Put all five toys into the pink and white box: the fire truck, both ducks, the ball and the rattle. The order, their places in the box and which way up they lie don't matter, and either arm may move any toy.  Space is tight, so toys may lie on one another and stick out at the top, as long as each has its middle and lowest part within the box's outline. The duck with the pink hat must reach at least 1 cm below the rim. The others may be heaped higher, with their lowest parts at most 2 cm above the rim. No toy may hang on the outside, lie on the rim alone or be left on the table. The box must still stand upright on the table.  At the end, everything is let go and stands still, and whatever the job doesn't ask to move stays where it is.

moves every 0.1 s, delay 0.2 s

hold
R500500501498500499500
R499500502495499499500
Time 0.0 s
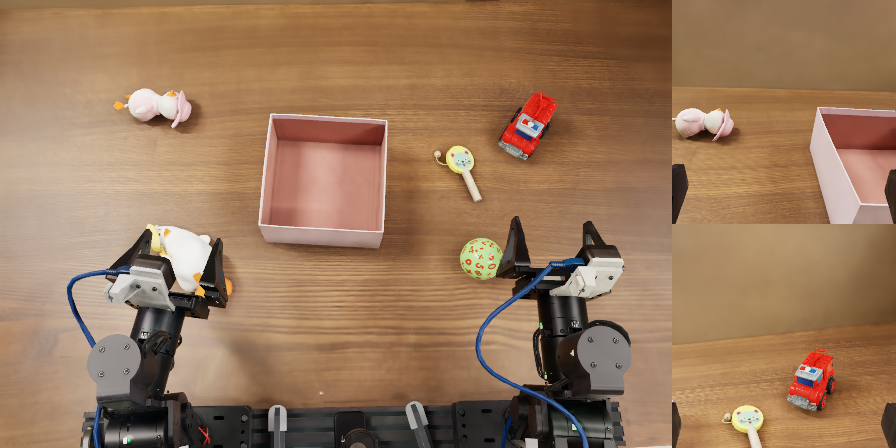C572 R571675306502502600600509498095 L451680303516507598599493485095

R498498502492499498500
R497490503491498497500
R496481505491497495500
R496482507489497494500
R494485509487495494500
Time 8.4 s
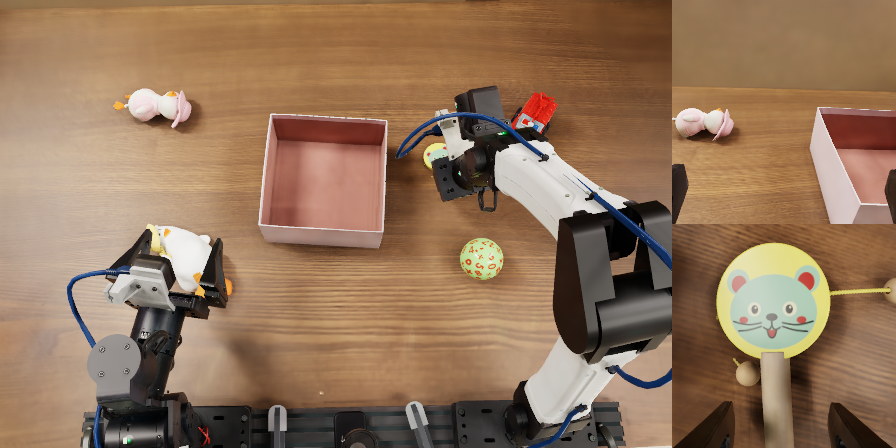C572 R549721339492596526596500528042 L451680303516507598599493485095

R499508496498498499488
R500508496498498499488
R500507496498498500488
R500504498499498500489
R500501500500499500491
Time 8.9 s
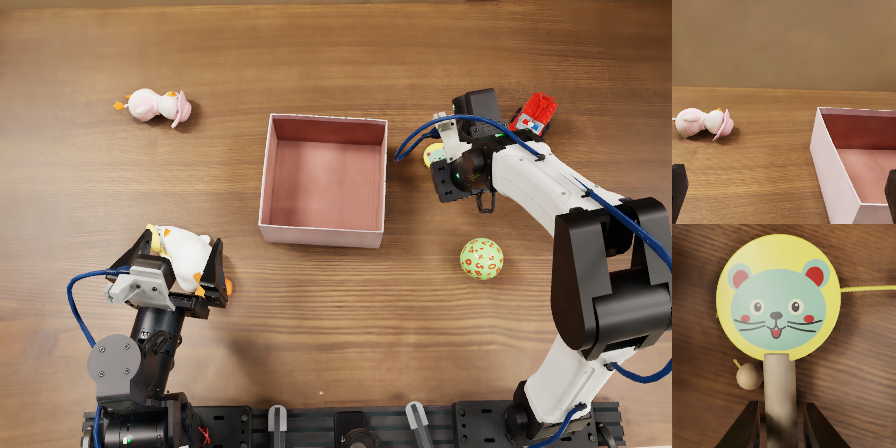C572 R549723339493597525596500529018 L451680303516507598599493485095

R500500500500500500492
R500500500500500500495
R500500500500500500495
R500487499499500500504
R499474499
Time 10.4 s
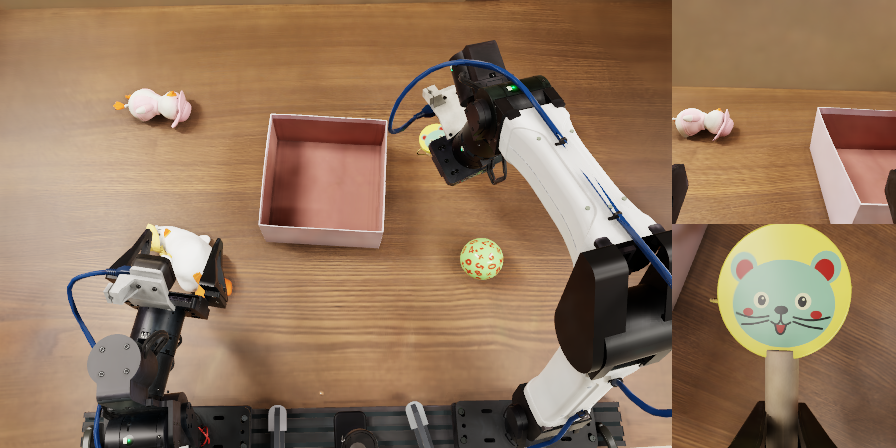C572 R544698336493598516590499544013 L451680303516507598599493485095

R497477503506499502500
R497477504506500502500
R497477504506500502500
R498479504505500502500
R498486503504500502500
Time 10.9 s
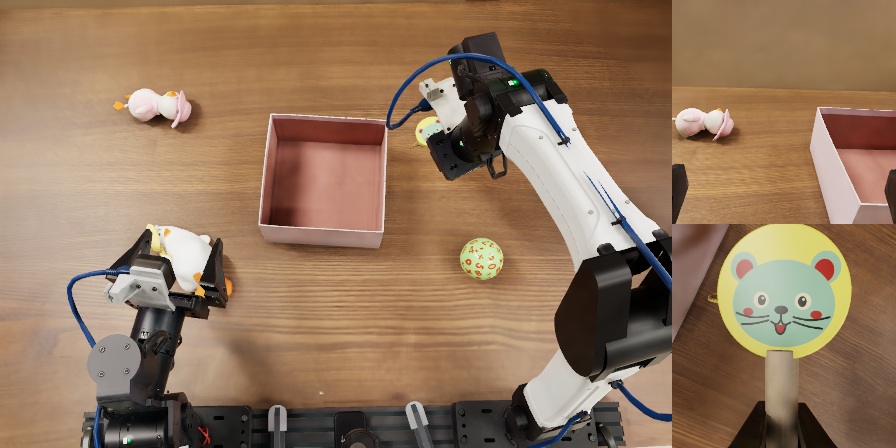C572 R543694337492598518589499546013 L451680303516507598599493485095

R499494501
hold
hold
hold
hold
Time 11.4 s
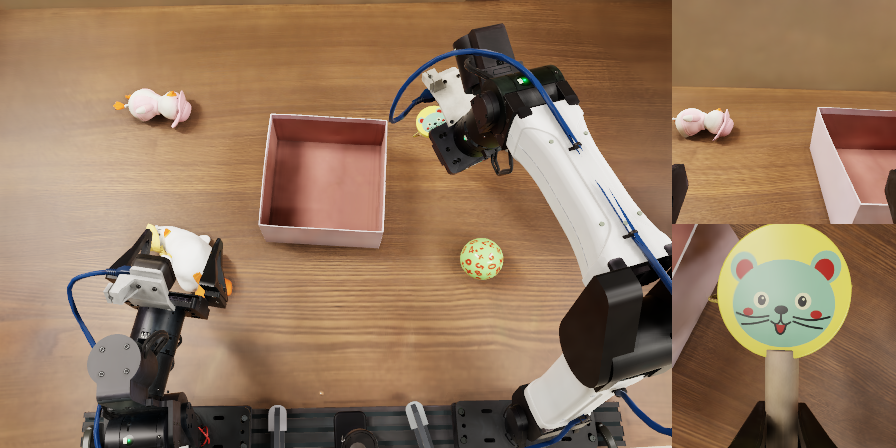C572 R543690338490597522588498547013 L451680303516507598599493485095

R485500499
R470499498499501501500
R474499499
R473503500498504500500
R471508500497506499500
R462510500496506499500
R474512499496506498500
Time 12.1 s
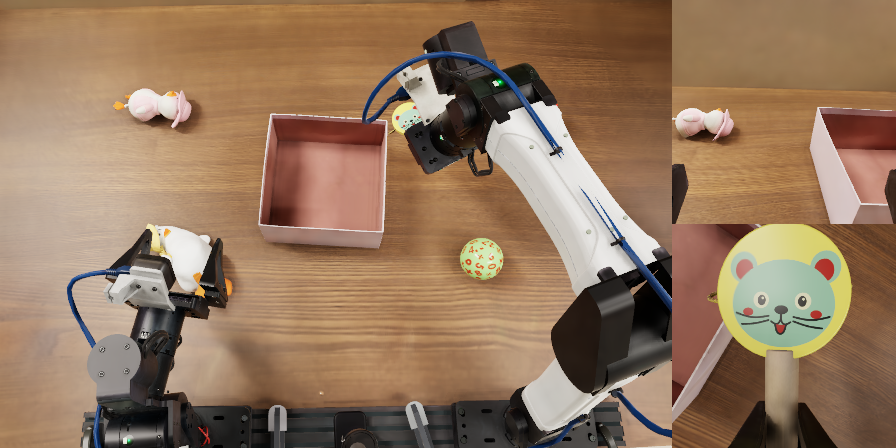C572 R532686337487596524587500549013 L451680303516507598599493485095

R476513501497507498500
R473514502497507498500
R464515501497506498500
R475516500497505498500
R477520501497506497500
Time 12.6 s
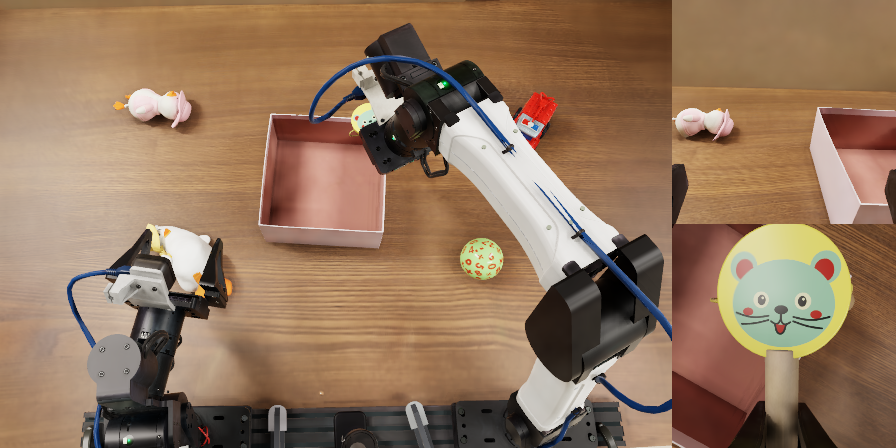C572 R516686336484596523588503548013 L451680303516507598599493485095

R474522503498507497500
R465525503498506498500
R476523502498506497500
R479528504499506498500
R479533507500506498500
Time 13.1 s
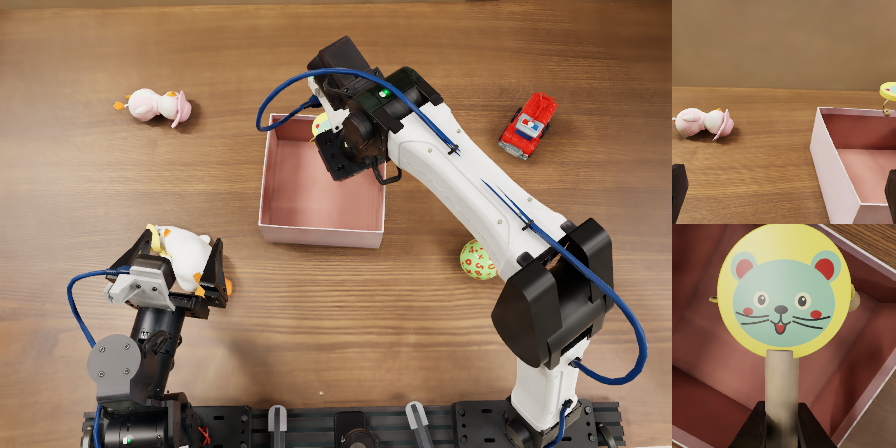C572 R502689334484596521589505546013 L451680303516507598599493485095

R474540505500505497500
R478549502499504496500
R483552503499504496500
R493547502498504496500
R501554499497504494500
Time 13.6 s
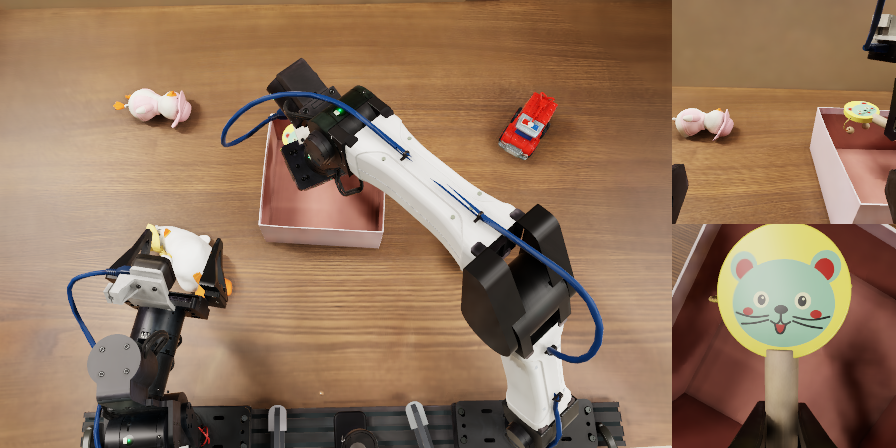C572 R491698335481595523589507545013 L451680303516507598599493485095

R504558497496504493500
R506556495496503493500
R508552494496503493500
R510540495496503493523
R510531495497503493523
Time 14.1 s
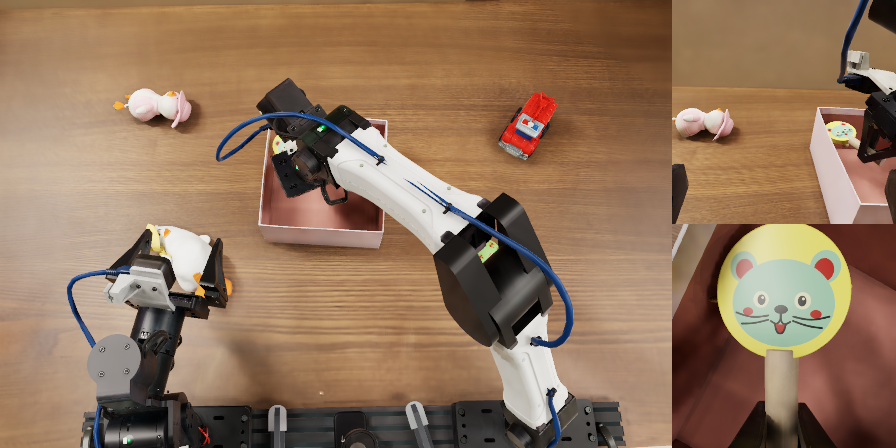C572 R487710336480595524590508543013 L451680303516507598599493485095

R510527496497502494514
R510526495497502494500
R510526495497502494500
R510526495497502494500
R509511496498502495500
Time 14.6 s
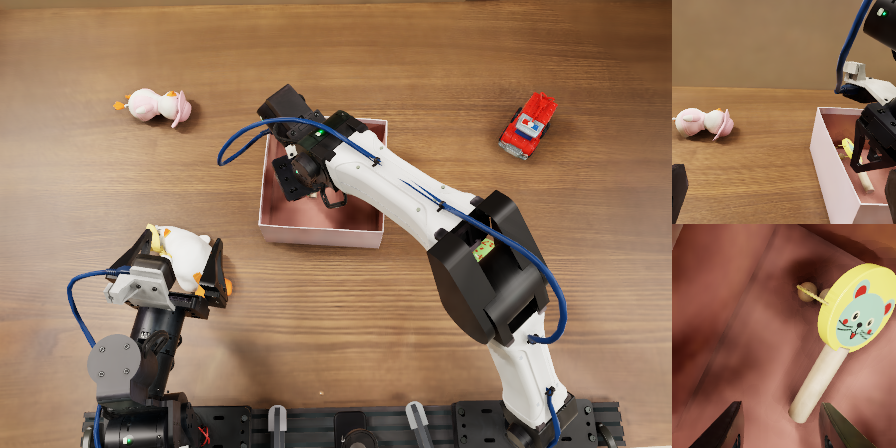C572 R487713336481595523590507543035 L451680303516507598599493485095

R506492498499502496500
R506466500500505498500
R504447505503508501500
R502432512507510504500
R505424513508512505500
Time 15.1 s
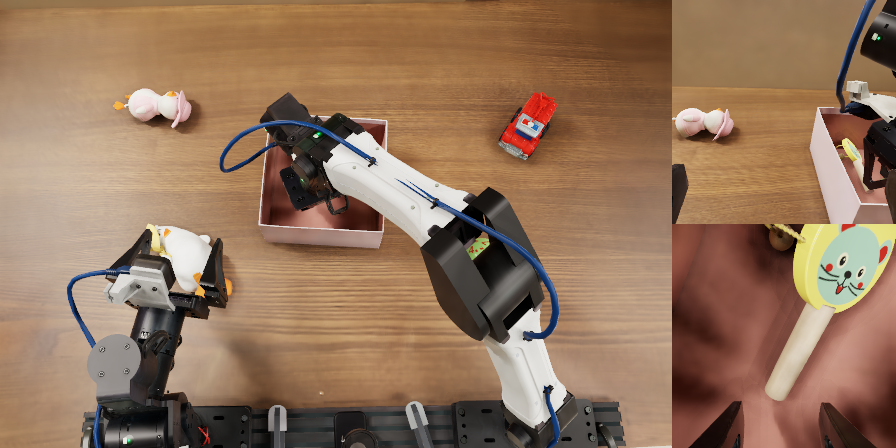C572 R492716333491598517592502540035 L451680303516507598599493485095

R508423515509512506540
R509428516510512506540
R508447513508508505537
R507463511506506505520
R506473509505504504509
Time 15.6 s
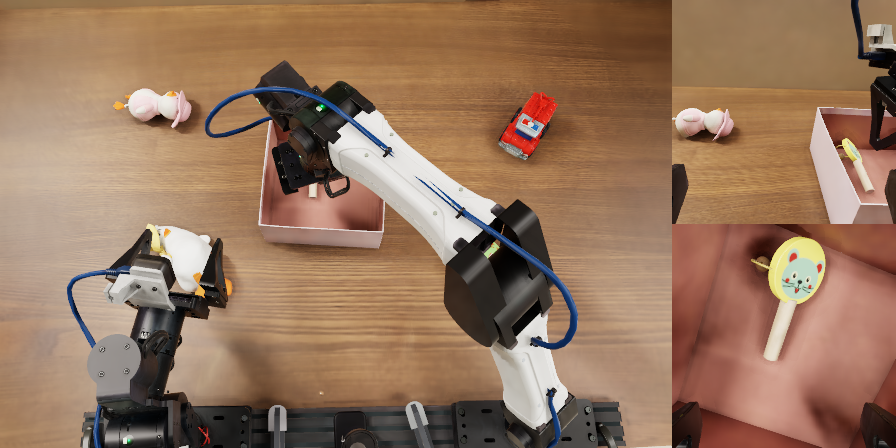C572 R493698334493598520596501530080 L451680303516507598599493485095

R505474508505503504500
R505474507505502503500
R505474507505502503500
R504476507505502503500
R502482505504501503500
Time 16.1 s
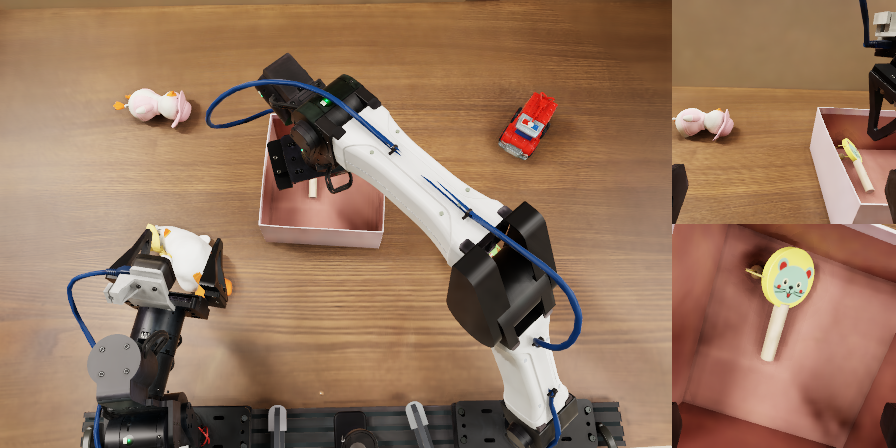C572 R494695335493597522596501527094 L451680303516507598599493485095

R501492502
hold
R500504500
R500503500
R500503500
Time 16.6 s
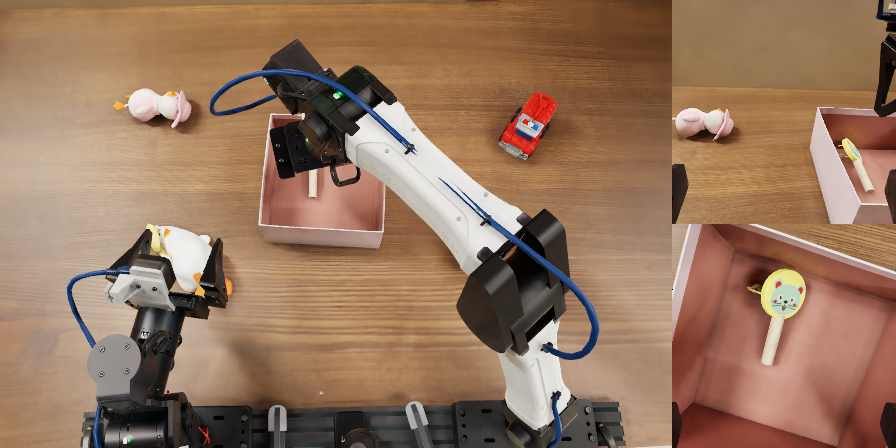C572 R495689337490596526597503526094 L451680303516507598599493485095

R500503500
R500503500
R500503500
R499503500
R499503500
R499503500
R500504499
R500504499
R506504504499502499500
R522505516498507499500
R547506532498515499500
R573508546497522499500
R595510550496528499500
R610511547496532500500
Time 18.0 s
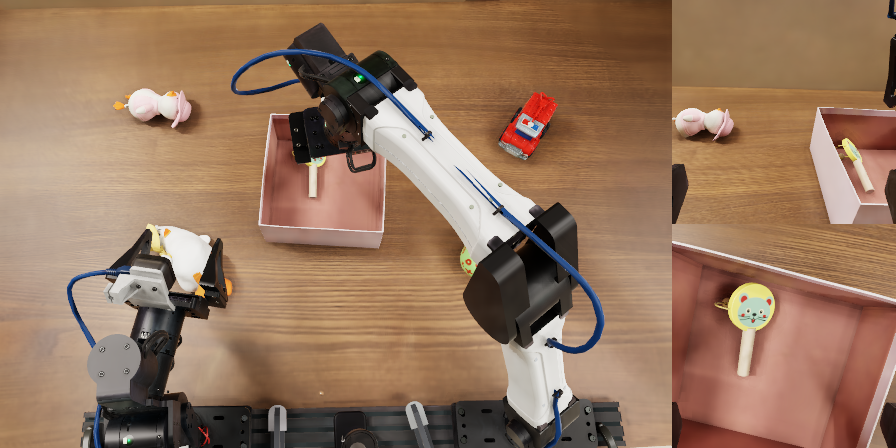C572 R505689343493596527599503516094 L451680303516507598599493485095

R618511539496533500500
R619510527496533501500
R612509515496531501500
R598509505496527502500
R575508500497521502500
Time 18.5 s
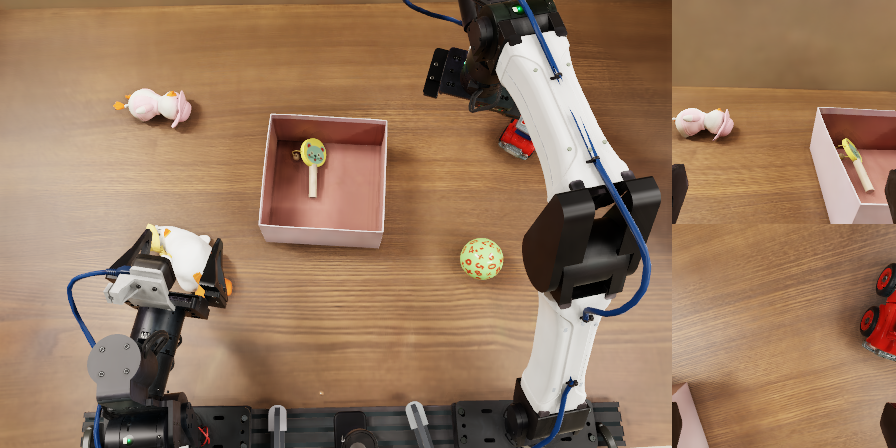C572 R556691361506597522595501469094 L451680303516507598599493485095

R545508498498514502500
R517507499498507502500
R499506500
R494506501
R494506501
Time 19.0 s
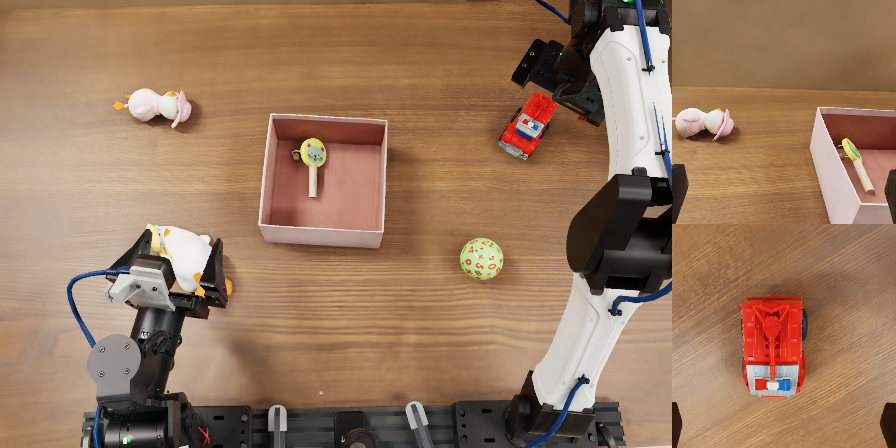C572 R584692361511598518584500446094 L451680303516507598599493485095

R494505501
R494505501
R495503501
R496501501
R497500500
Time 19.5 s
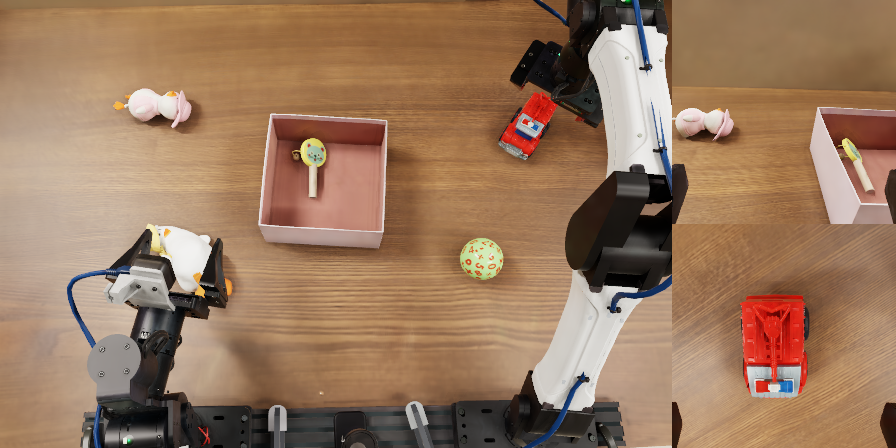C572 R584693361510598516583500445094 L451680303516507598599493485095

hold
hold
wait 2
R501514503
R502528506
R503543506499499500500
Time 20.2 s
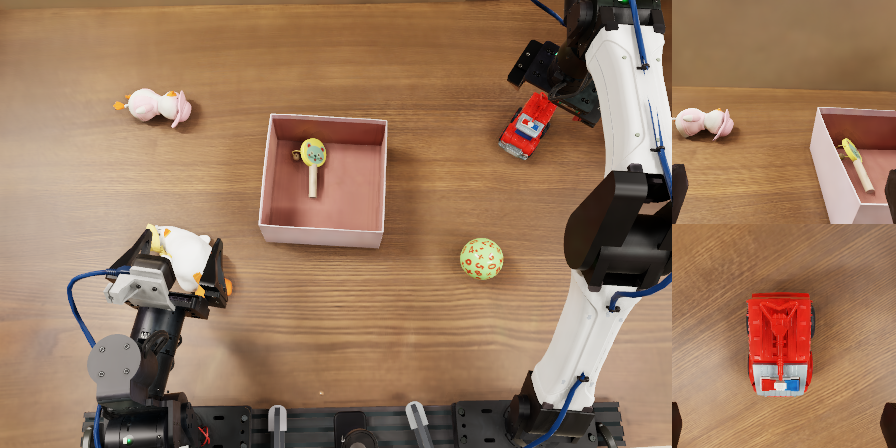C572 R583693362510598517584501445094 L451680303516507598599493485095

R504553501496499500500
R504550499495499500500
R505543498496499500500
R506533498497499500494
R506527497498499500494
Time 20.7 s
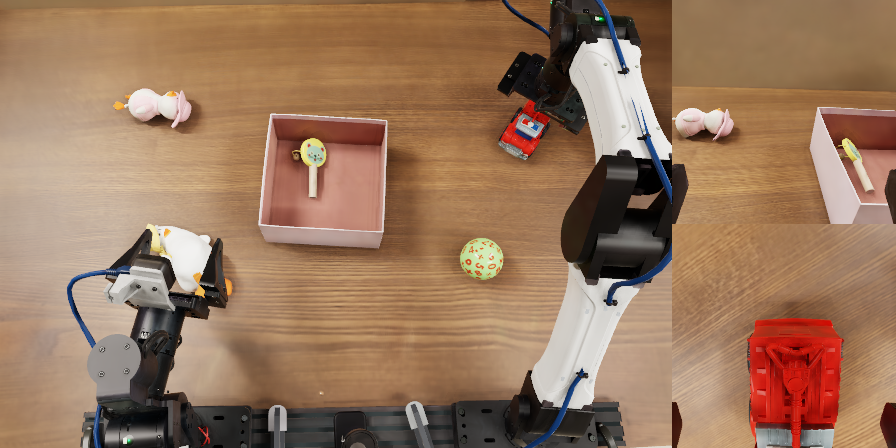C572 R583707366510598519584502445094 L451680303516507598599493485095

R505520496498499500488
R504514495497498500488
R505511495497499499488
R505509495498499499488
R505508496498499499488
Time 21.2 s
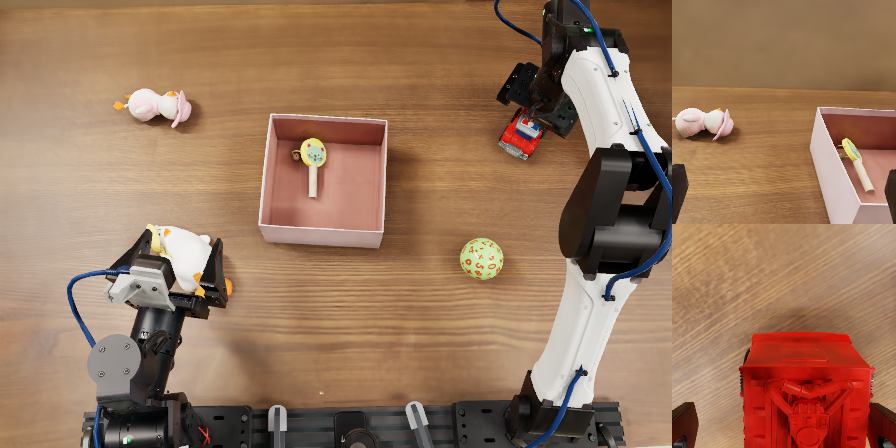C572 R583713367509598519584502446077 L451680303516507598599493485095

R505508495498499499488
R505507496498499499488
R505506497499500500488
R504503498499500500488
R503502499499500500488
